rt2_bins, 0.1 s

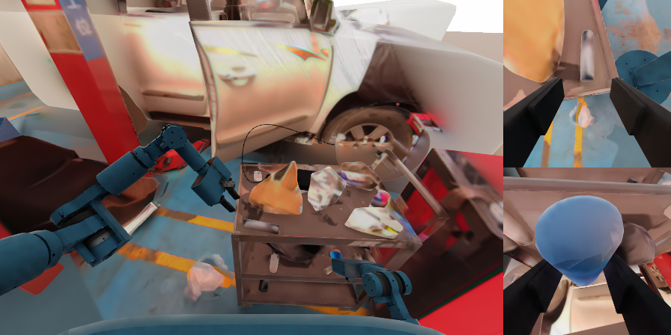R 458 -363 572, 58 13 -81, -2 99 14, 40. L 530 60 853, -12 -55 -83, -98 22 0, 50. Base. Camera 58 1 1398, 77 -1 -63, 0 -100 1

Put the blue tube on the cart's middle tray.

0 141 116 116 128 125 114 255 128 128 128 128 128 128 81 128 128 128
